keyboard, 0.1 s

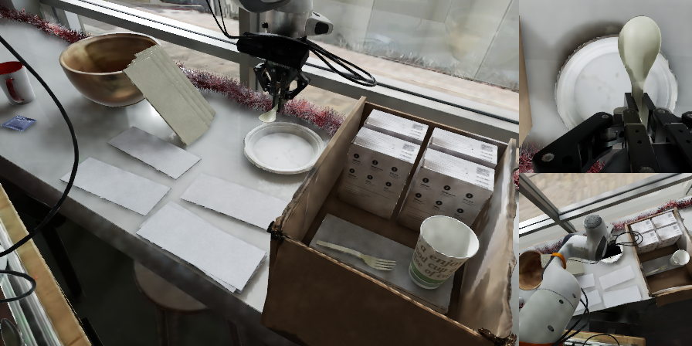R 54 432 704, -5 100 -2, -88 -3 47, 11. Camera 603, 2 68 74, 100 -2 0

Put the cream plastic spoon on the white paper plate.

> a2 f10 w5 x11
